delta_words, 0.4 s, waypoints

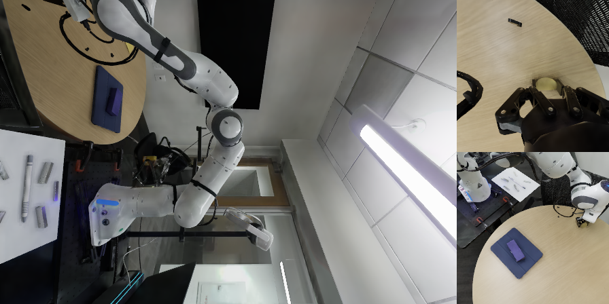R -330 518 -551, 0 100 1, 93 1 -38, 51. Camera 499, -96 -3 -27, 3 -100 0

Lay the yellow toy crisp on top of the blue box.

R left 10 up 40 tipaway 0 close 40
